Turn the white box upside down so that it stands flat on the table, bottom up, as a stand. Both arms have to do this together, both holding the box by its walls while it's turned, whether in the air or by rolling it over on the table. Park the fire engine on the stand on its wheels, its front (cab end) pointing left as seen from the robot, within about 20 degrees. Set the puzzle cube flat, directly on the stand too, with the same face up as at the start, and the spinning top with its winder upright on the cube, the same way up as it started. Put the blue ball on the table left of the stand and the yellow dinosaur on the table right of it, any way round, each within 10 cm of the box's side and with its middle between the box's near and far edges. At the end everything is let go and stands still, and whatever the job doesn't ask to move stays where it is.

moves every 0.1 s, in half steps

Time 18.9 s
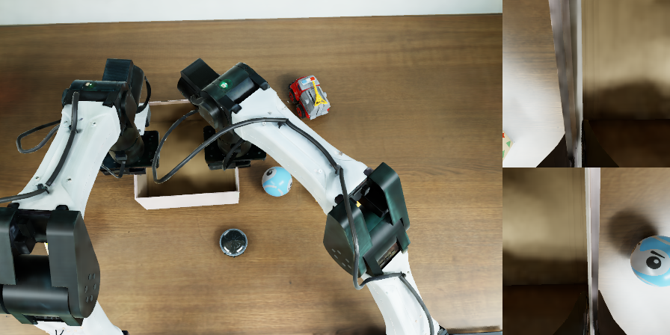C568 R495697331498600505600501504004 L450699329500600504600500507003

R503472520544500498497 L498462521544504503497
R507484526543500495497 L500474530544506503497
R508494529540502496497 L501486532539506502497
R507502533539502495497 L499494536539506502497
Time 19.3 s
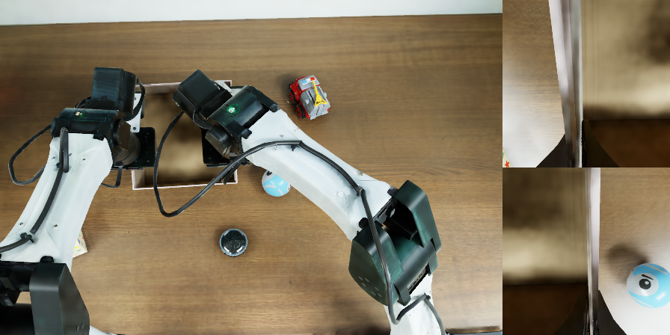C568 R494693336497595532600502503004 L450694335498595532600500506003

R506502537541502494497 L499496540539506502497
R506502541541502494497 L499498545540508501497
R505504546541502494497 L500498547540508501497
R506506548542502493497 L500504547538508500497
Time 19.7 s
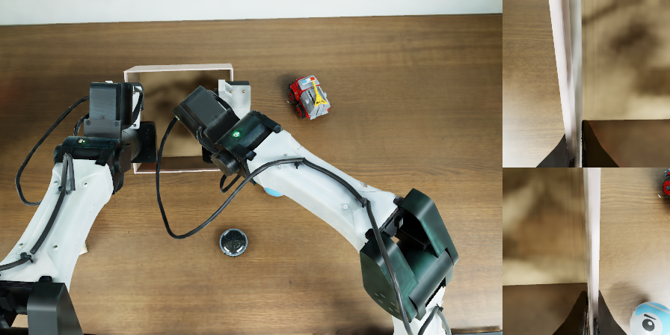C568 R494692343497582557600503500004 L449693344497582557600501504003

R504508549540500492497 L500508547539506498497
R505510550541500490497 L500514547538508497497
R505512550541500490497 L500518547537508494497
R508514549540500487496 L505524547537508494497
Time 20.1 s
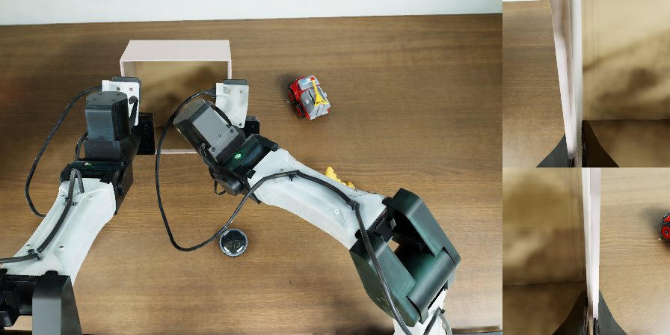C568 R492692352497563578600506499004 L447690353495562578600504503003

R513522549540502485497 L509538548533510493497
R513536548536502483497 L510556546531510489497
R509550548533500481497 L506572541526508489497
R506560544532498478497 L505586534524508488497
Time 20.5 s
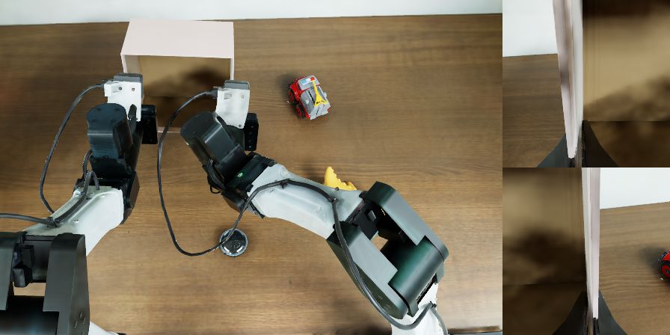C568 R493692360501538592600508495004 L448689363498536593600505500003

R506564541533496479497 L503590533524508488497
R506570532530496477496 L504598522523506487497
R503576524526496475496 L501608512518506487497
R500574518518494473496 L497610501507502486497
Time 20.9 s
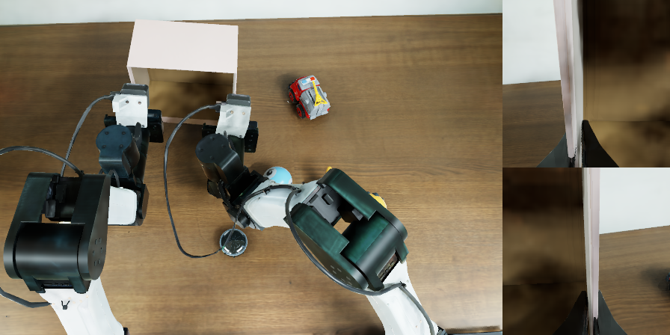C568 R494699365505515599599510494004 L449695368502512599600505498003

R497568514511492474497 L495604497502502488497
R496556512503492477496 L494592495495502488497
R496548512499492477496 L494584495490502488497
R496536512497492480496 L494570495489502490497
